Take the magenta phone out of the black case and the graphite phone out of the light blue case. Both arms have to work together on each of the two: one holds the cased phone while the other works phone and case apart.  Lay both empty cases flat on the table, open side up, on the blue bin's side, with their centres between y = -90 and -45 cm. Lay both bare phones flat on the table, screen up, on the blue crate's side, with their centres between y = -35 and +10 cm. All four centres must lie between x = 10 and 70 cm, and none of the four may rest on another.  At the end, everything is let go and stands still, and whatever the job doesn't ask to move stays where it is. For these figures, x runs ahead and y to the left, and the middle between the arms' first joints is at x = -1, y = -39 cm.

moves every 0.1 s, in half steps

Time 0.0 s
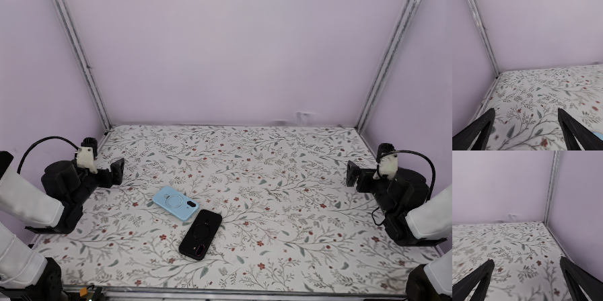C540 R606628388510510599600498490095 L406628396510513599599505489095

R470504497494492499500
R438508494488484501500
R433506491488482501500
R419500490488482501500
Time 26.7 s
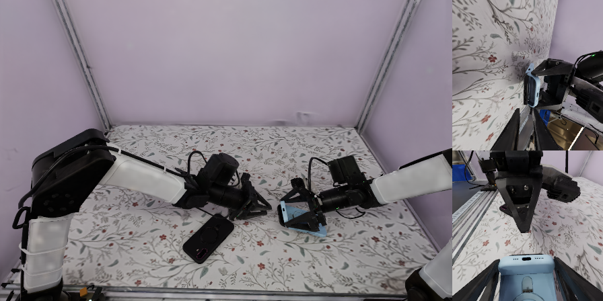C540 R539645354410544502503502600075 L528642355586550504550414504021

R494482495502492516490 L504498502
R496482496503492514490 L502498502
R496484496503494512490 L502498502
R498486496503494510490
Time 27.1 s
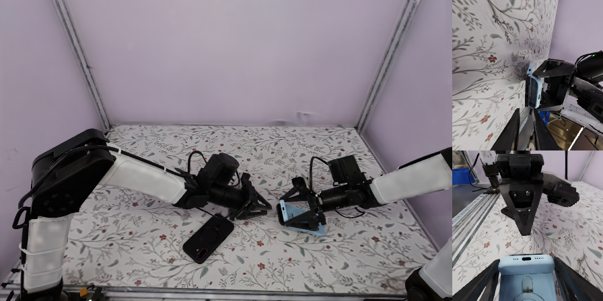C540 R539644354409540501502502600075 L529642355586550504550414504021

R498490496501496508490
R498494496499496506490
hold
hold
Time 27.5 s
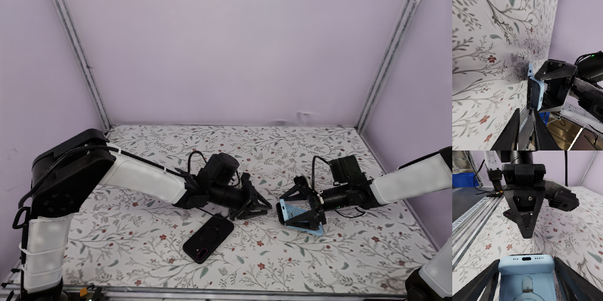C540 R538642354407537499499501600075 L529642355586550504550413505021

hold
hold
L506504501
L512506501
L516508502
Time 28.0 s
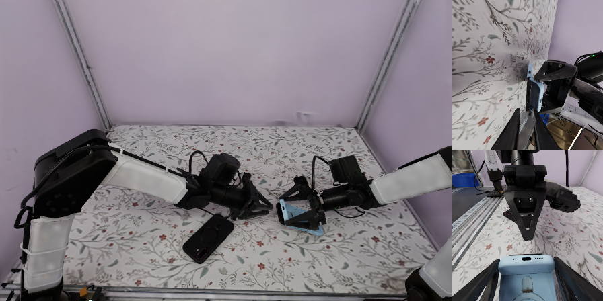C540 R538642354407536499499501600075 L529642355587550504550413504021

L516510500
L514510499500502500500
L512506501
L508504503
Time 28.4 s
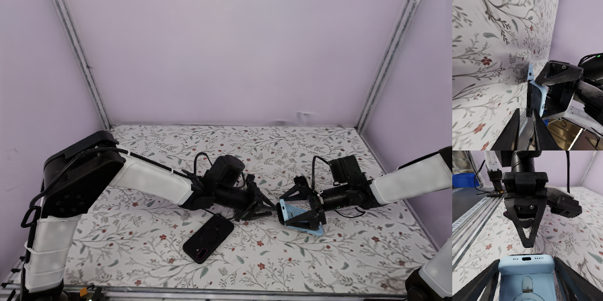C540 R538642354407536499499501600075 L532644355587550504550413504021

hold
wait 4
L504502500
L510506499
L514508499
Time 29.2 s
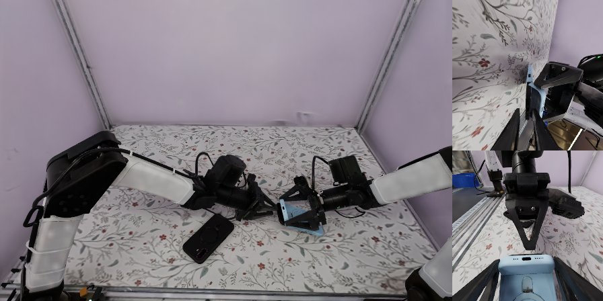C540 R538642354407536499499501600075 L533644356587550504550413504021

L516510498500502500500
L516510498
L514506499
L514502501
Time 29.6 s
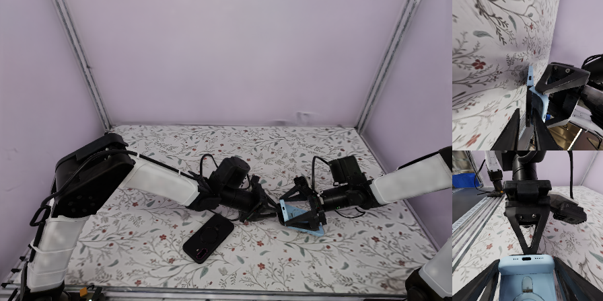C540 R539642353407537499499502600075 L535646355587550503550413504021

L516500500500502498500
L518500500
L512502497500502498495
L506504497500502500495
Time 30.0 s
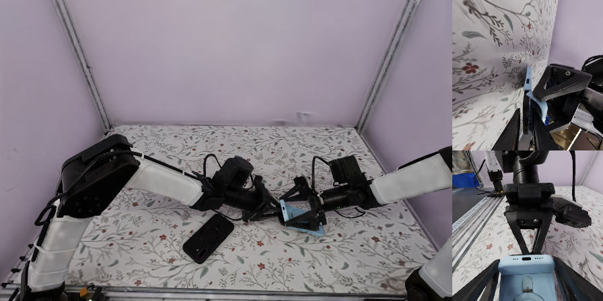C540 R539642353407537499499502600075 L538646356587549503549413503018

hold
hold
hold
hold
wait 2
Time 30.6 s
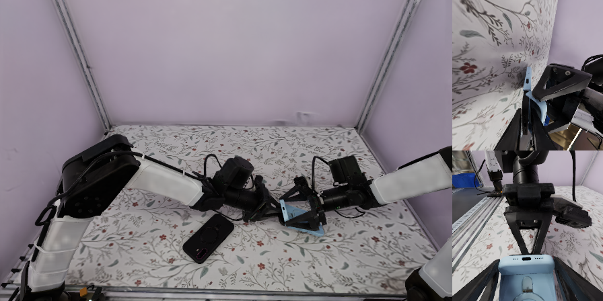C540 R539642353407537499499502600075 L538646356587549503549413503017

L500500498500500500483
L500500498500500500483
L500498500500500500492
L500498500500500500493
L500496500500500500493
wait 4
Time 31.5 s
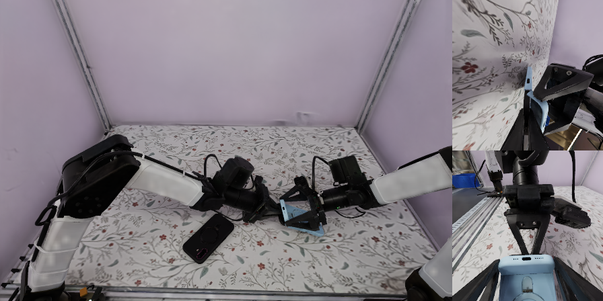C540 R539642353407536499499502600075 L538646356587549503549413503008

R502500502502502498521
R500500502502502498521
R500500502502502498520
L498504500
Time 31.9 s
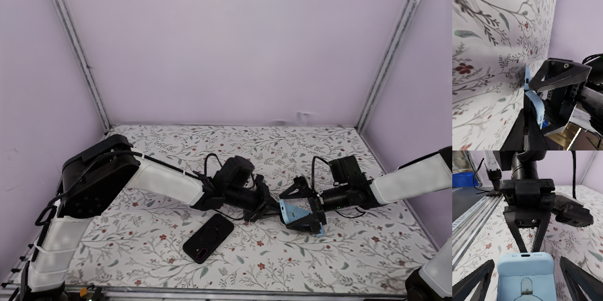C540 R539643354407537499500502600094 L539645356587548503548412502007

L496506498
L496506498
L496506500
R522466500507506495500 L496482498500500496493
R544434503511514489500 L496456498499500492493
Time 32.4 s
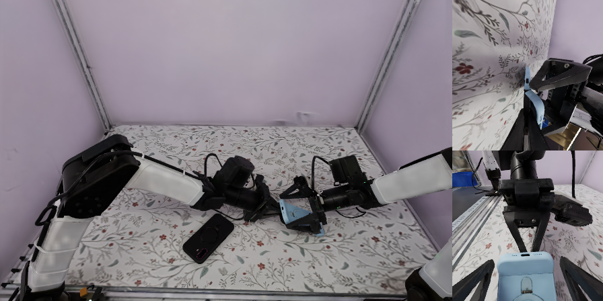C540 R540641354408538501502501600094 L539645356587548503548412502007

R568428501516516486500 L496438498499500490493
R580442502514516483500 L496422498499500486493
R578474502506510483500 L496412498500500484493
R564490499502506484500 L500404500502500482493
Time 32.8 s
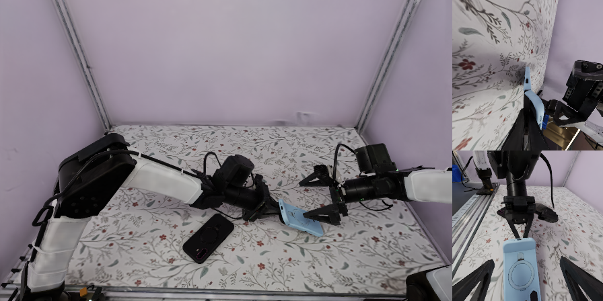C540 R551631355411543514512493599094 L538644355587550502550413505007

R543494496501500488500 L502406500504502480493
R535492494505500490500 L504414500522510480493
R530490499509500491500 L506420501534516479493
R532488505511502491500 L508426499544522480493
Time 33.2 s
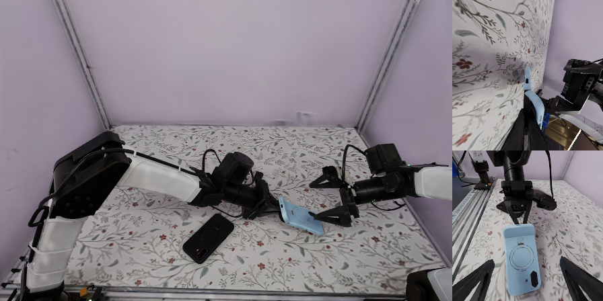C540 R557632354413547516515493599094 L538642355587550502550413499007

R527486507511502493500 L508426501546522481493
R521486508511502493500 L508426501544522480493
R519486508509502495500 L508426501542520480493
R519486508511502495500 L508426499542520482493
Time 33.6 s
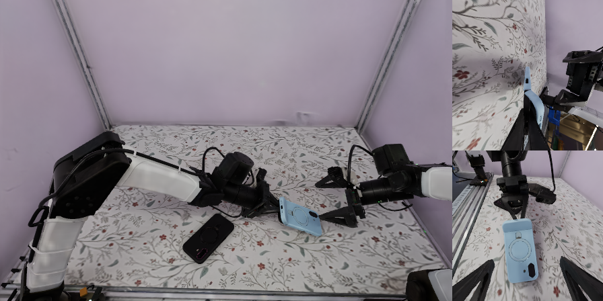C540 R561631354415550519517491598094 L538642355587550502549415482007

R521488508509502495500 L508426499540520482493
R517488508509500495500 L508426501534516481493
R509490507506498497500 L508424503568532481493
R505488509506496499500 L508422501603548480493
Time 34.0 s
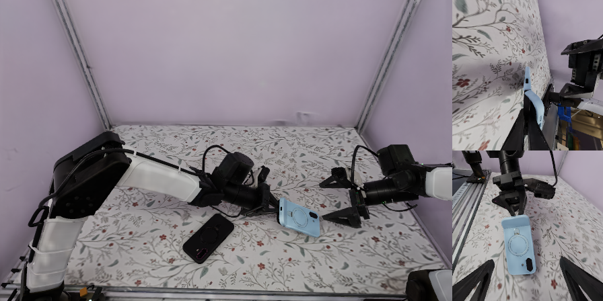C540 R563632354417551521519490598094 L538642355587550502547420463007

R503486510506496499500 L508422501633564481493
R503486510508498499500 L508428503649570483493
R501488510506498499500 L506434505658572486493
R501490508 L503440508662572487493
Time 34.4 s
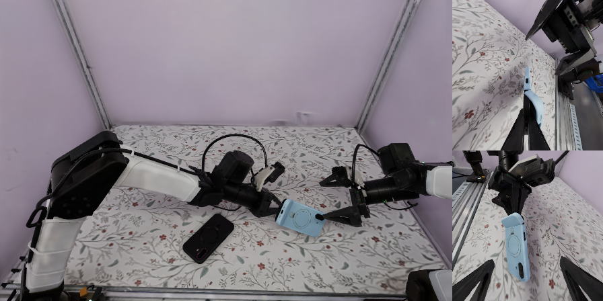C540 R563631354417551522518488598094 L539638353588547498522456413007

R501494506 L503446512666570489493
R500498504 L500450516666568489493
L500454520666566489493
R500504498 L500454520666566489493
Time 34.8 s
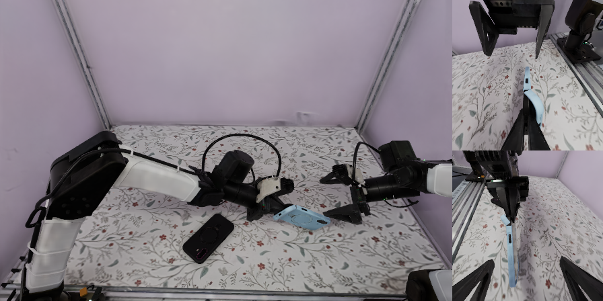C540 R563630355417551522517486597094 L539637352589546498485523404007

R500504498 L500454520666566489493
L500454520666566489493
L500450516664568489493
L503448514664570489493
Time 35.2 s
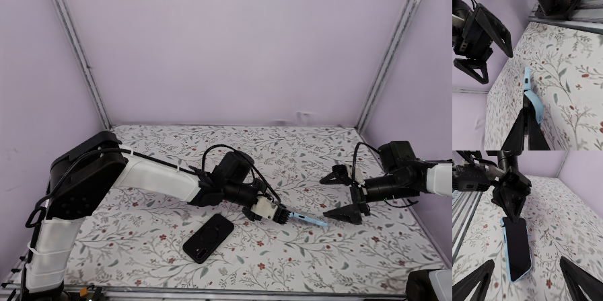C540 R563630355417551522517486598094 L539638353588548501459577451007

L503448512622552488493
L503448512582534486493
L503446510546518485493
L503446510528510485493
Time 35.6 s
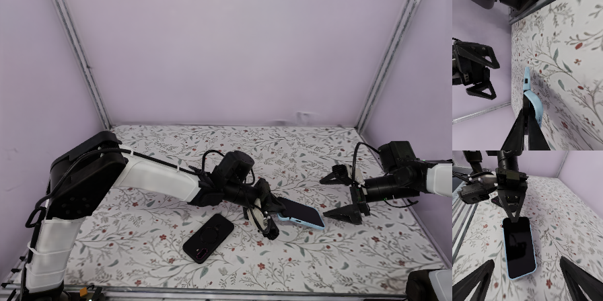C540 R563630355417551522517486598094 L539638353588548501452587491007

L503446510518506484493
L503446510514502485493
L503446510510502485493
L503448510506500484493
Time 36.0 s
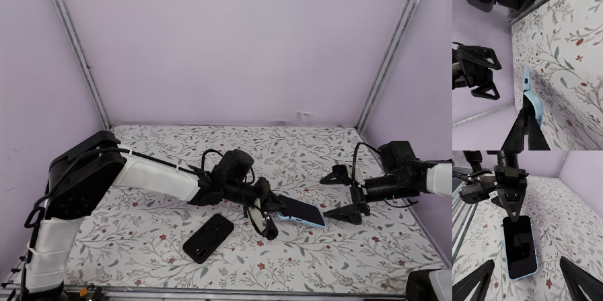C540 R563630355417551522517486598094 L539636353589546502454589497007

L503458508503500486493
L502476504501500492493
L500498496
L499512492
